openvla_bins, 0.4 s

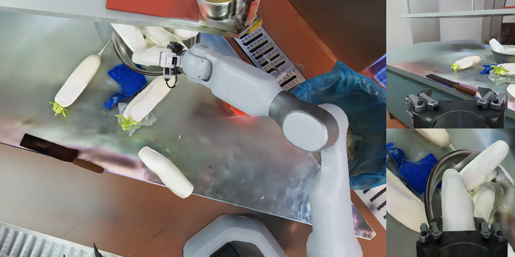R -88 -245 1204, -37 -25 89, 7 -97 -25, 62. L -331 355 1021, -33 -83 45, 94 -34 6, 90. Camera 1260, 0 -21 -98

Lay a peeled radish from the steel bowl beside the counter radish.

162 161 91 135 94 136 59 128 128 128 128 128 128 255
